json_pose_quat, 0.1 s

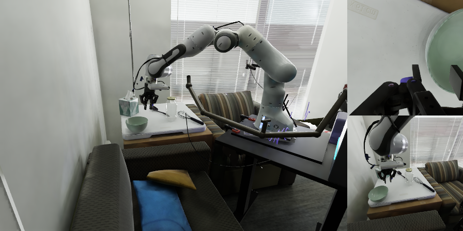R 675 334 147, 4 14 -99, 20 97 15, 37. Camera -276 1161 584, 61 -70 -36, -75 -66 1
{"arm": {"position": [0.675, 0.334, 0.147], "rotation": [0.011, 0.099, 0.992, 0.072], "gripper": 0.037}}

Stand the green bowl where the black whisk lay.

{"arm": {"position": [0.682, 0.344, 0.111], "rotation": [0.013, 0.100, 0.992, 0.073], "gripper": 0.038}}
